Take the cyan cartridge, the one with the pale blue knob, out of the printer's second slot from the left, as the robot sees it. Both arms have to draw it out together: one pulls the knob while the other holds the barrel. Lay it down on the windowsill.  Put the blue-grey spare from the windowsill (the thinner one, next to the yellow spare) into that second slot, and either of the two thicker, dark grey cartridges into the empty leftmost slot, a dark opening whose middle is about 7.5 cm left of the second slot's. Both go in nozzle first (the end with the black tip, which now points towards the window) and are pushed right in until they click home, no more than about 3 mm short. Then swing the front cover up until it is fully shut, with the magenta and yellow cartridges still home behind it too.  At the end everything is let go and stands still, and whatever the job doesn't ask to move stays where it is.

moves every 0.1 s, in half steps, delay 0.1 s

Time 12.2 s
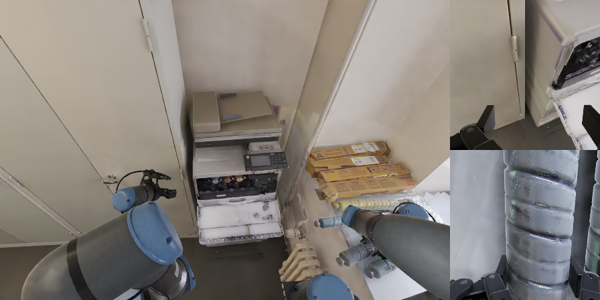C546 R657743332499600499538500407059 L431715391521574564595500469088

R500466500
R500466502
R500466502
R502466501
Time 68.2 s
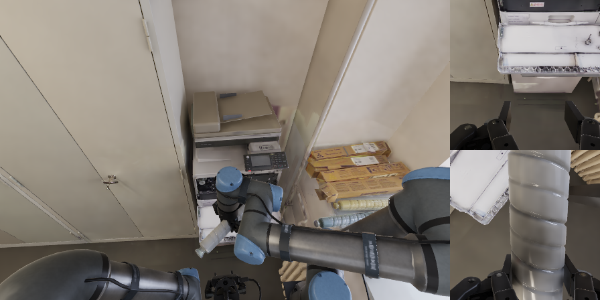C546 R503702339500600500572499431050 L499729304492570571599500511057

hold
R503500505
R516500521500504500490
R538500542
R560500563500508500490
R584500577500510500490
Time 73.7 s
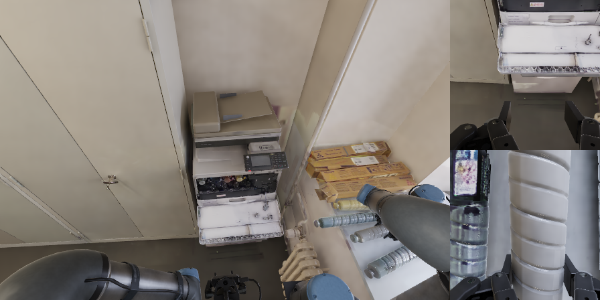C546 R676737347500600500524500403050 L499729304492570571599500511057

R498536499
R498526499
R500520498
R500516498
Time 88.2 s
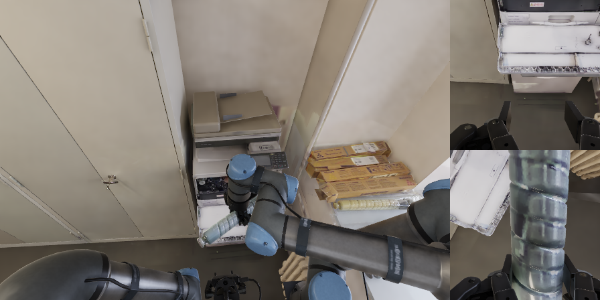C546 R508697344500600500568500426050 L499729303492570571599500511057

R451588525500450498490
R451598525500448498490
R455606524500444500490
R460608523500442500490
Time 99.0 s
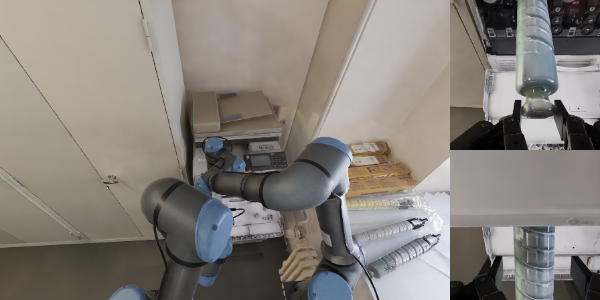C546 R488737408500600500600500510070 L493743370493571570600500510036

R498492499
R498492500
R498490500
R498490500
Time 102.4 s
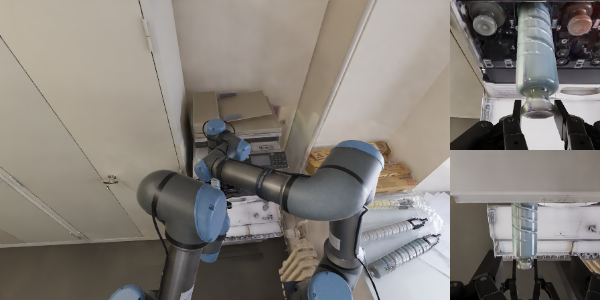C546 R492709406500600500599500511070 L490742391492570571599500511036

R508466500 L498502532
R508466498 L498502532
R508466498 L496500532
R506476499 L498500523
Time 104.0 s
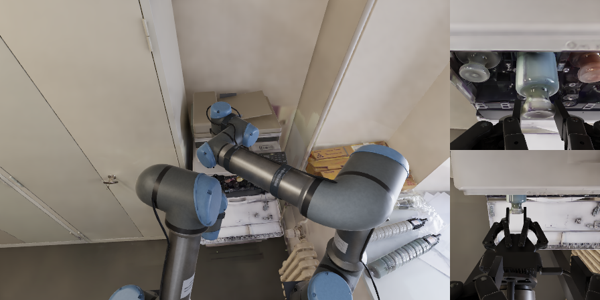C546 R497688404500600500599500511070 L488743413492570571599500511036

R508468500 L498502532
R506472500 L497502528
R506474499 L498502523
R506476499 L497500521
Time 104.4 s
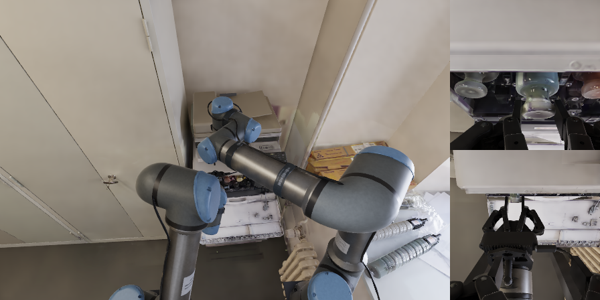C546 R498683404500600500599500511070 L487743418492570571599500511036

R506480499 L498500517
R508486498 L499500513
R509490496 L500502508
R507494496 L501502506
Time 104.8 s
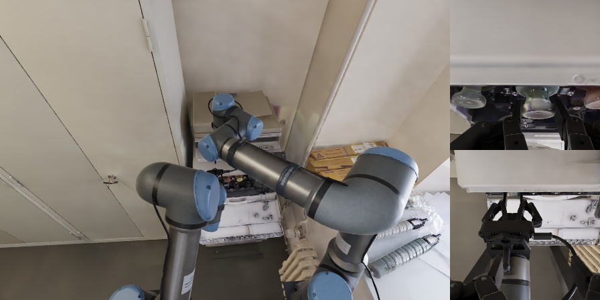C546 R499680403500600500599500511070 L487743420492570571599500511036

R509496494 L501502504
R509496494 L501500504
R509494494 L501500504
R509496496 L499502504
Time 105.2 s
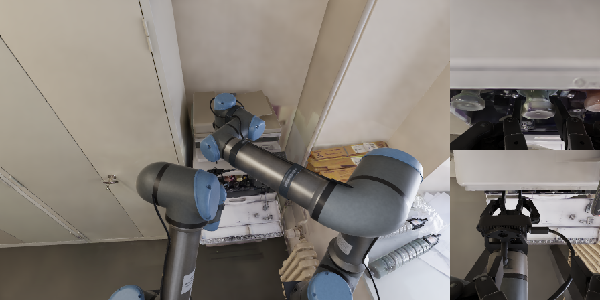C546 R501680402500600500599500511070 L487743420492570571599500511036

R509496496 L499502504
R509496496 L499502504
R507496494 L501500504
R507496496 L501500504
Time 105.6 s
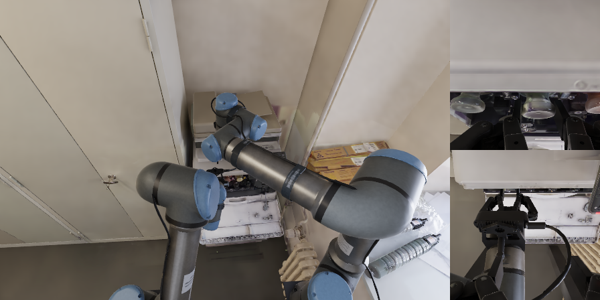C546 R502679401500600500599500511070 L487743421492570571599500511036

R505496497 L501500504
R505498497
R505498497 L501500504
R505498497
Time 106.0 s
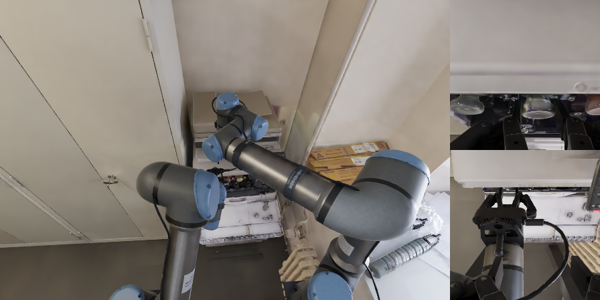C546 R503678400500600500599500511070 L487743421492570571599500511036

R503496497
R505498497 L499500502
R505498497
R505498497 L499500504
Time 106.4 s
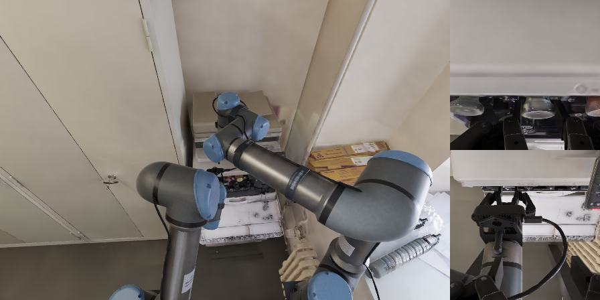C546 R503678400500600500599500511070 L487743422492570571599500511036

R506498499
R506498499
R505498497 L500502500
R503498497 L500502502
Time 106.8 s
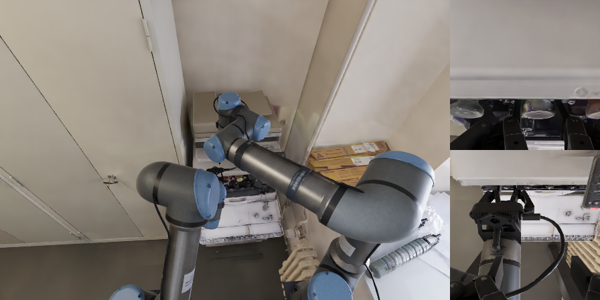C546 R504677399500600500599500511070 L487743422492570571599500511036

hold
hold
hold
hold
L500500500500500498517
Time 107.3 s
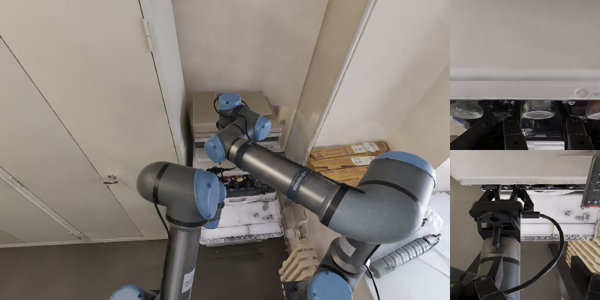C546 R504677399500600500599500511070 L487743422492570571599500511036

L500500500500500498517
L500498500500500500517
L500498500500500500512
hold
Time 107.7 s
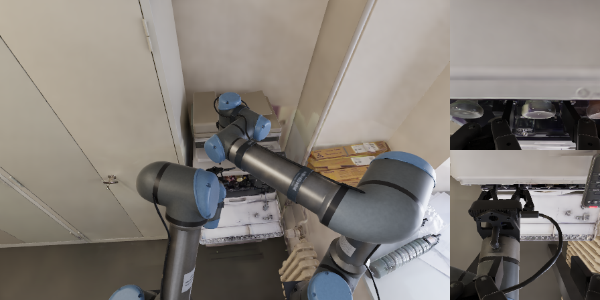C546 R504677399500600500599500511070 L487743422493571570599500510052

hold
hold
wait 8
L506498466
L511496400
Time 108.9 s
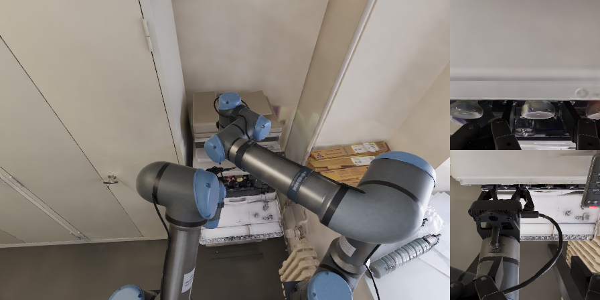C546 R504677399500600500599500511070 L487743421493571570599499511052

L514492377
L509494421
L503498479
hold
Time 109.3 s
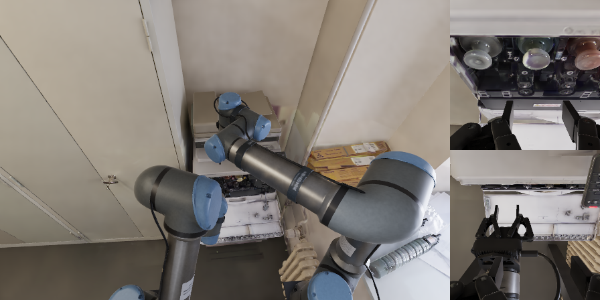C546 R504677399500600500599500511070 L489742406493571570599499511052

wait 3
L509510494
L531540477
L561582449500500502500
L584622416
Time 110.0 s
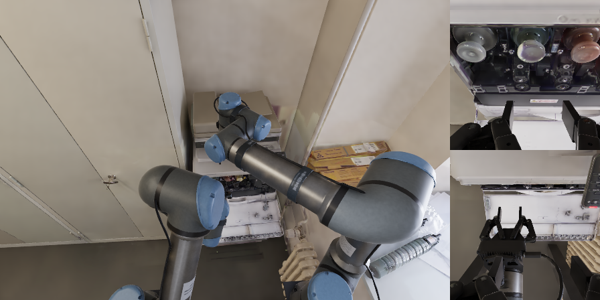C546 R504677399500600500599500511070 L494749402493571570599500511052

L592648385503498503500
L587662358
L569664336507498502500
L544656327511500501500
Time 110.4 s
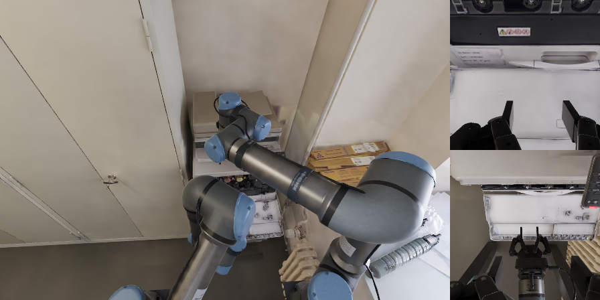C546 R504677399500600500599500511070 L509777377491569572599501512052

L519638332515502500500
L499612352513502501500
L487582384510502499500
L487548427506502500500
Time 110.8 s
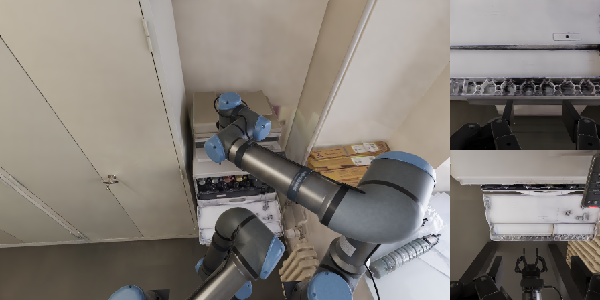C546 R504677399500600500599500511070 L511799349491563577599501511052

L492522469
L499504494
hold
hold
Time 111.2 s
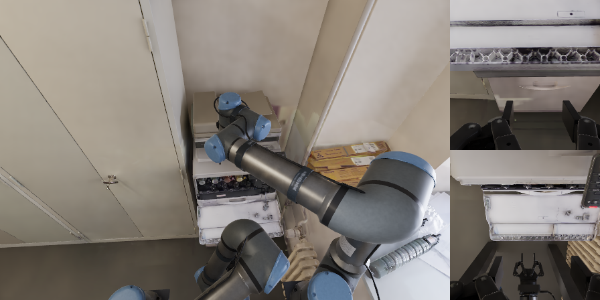C546 R504677399500600500599500511070 L510802346492562578600500510052

hold
L499508511
L499514519
L496520526
L496520524
L496522526
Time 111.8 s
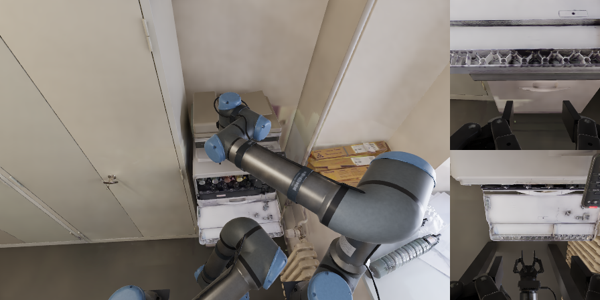C546 R504677399500600500599500511070 L509805350492562578600500510052

L496522526
L496520526
L496520524
L498512515
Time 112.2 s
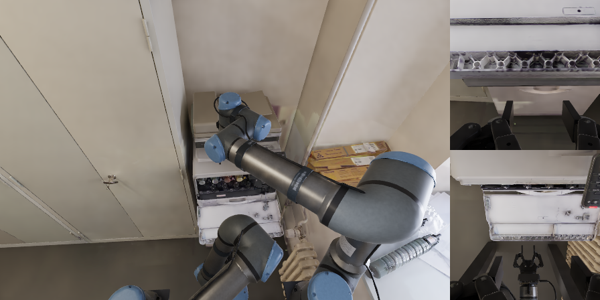C546 R504677399500600500599500511070 L509808354492562578600500510052

L498514515
L497516519
L496522526
L496520526500500498500
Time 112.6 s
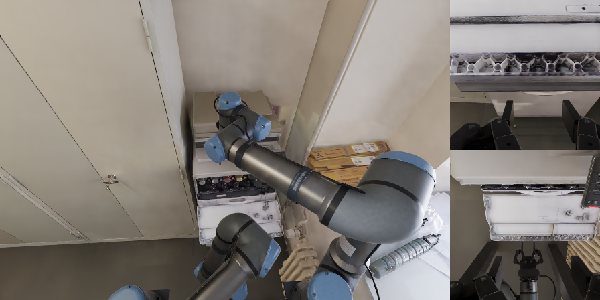C546 R504677399500600500599500511070 L509812359492562578600500510052

L496520526
L496520526
L496522524
L496520524
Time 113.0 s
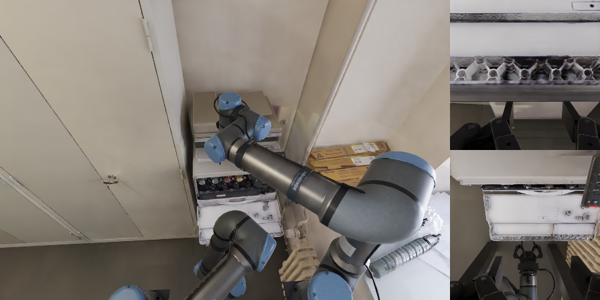C546 R504677399500600500599500511070 L508815363493562578600499510052

L498514515
L500498506
L500488500
L500482502
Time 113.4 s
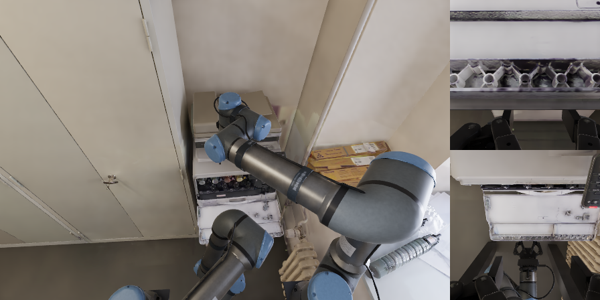C546 R504677399500600500599500511070 L508815365492562578599499510052

L500482502
L500474500
L501468496
L502466493
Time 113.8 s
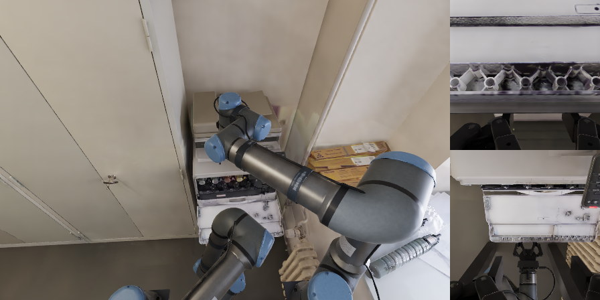C546 R504677399500600500599500511070 L508812364492562578600500510052

L502470491
L502470491
L502468493
L502466493
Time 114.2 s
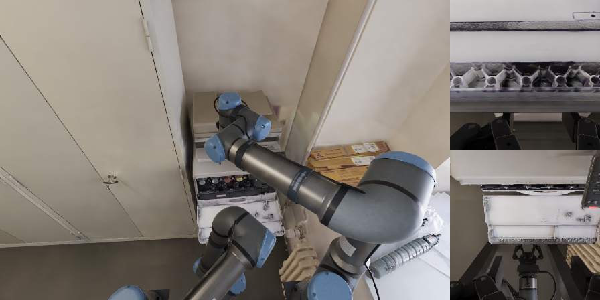C546 R504677399500600500599500511070 L508806363492562578600500510052

L502468493
L500468494
L501466496
L501466496
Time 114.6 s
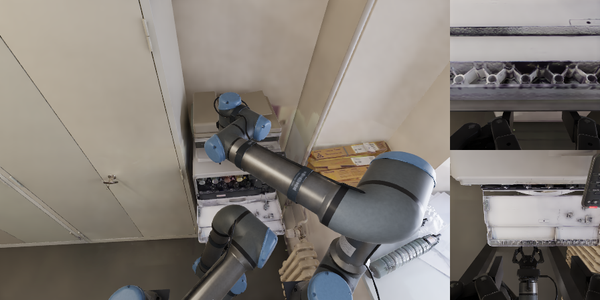C546 R504677399500600500599500511070 L508800361492562578600500510052

L501468496
L501468498
L501466498
L502464500
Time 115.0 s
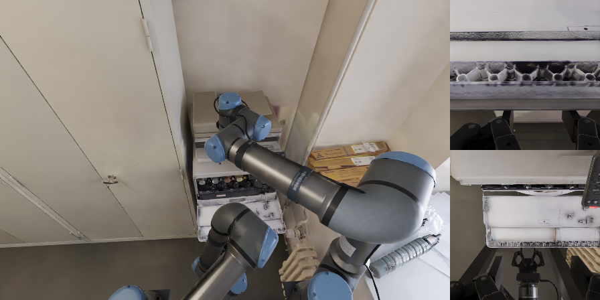C546 R504677399500600500599500511070 L508795361492562578600500510052

L501468498
L500468500
L500468500
L500466502
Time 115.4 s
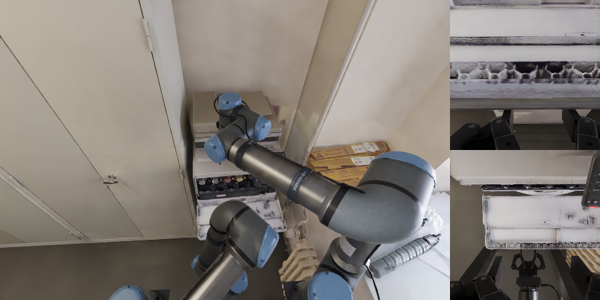C546 R504677399500600500599500511070 L508789361493562578600500510052

L501468504
L499468504
L500468506
L500466506
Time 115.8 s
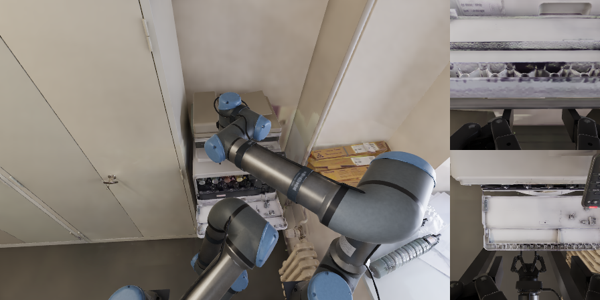C546 R504677399500600500599500511070 L508782361493562578600500510052

L500468506
L500468506
L498468509
L499468511
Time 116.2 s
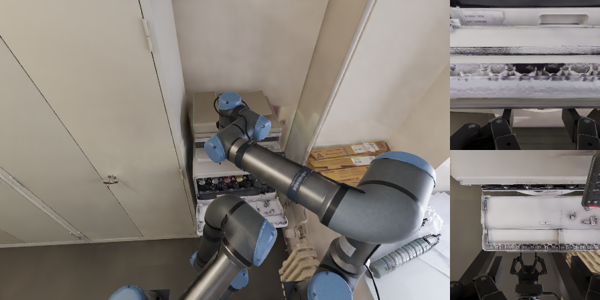C546 R504677399500600500599500511070 L508777363493562578600500510052

L498470509
L498470509
L499468511
L499468513
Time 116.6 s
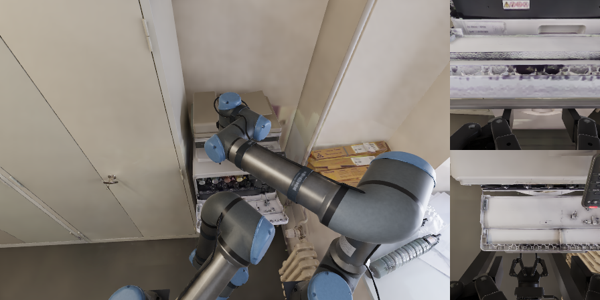C546 R504677399500600500599500511070 L508771364493562578600500510052

L499470513
L499472513
L498470515
L498470515
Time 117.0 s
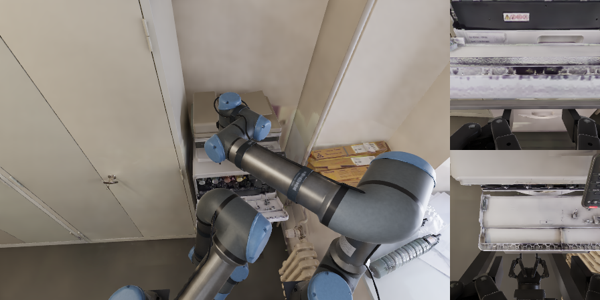C546 R504677399500600500599500511070 L508766367493562578600500510052

L498472515
L498474515
L499474519
L497472519
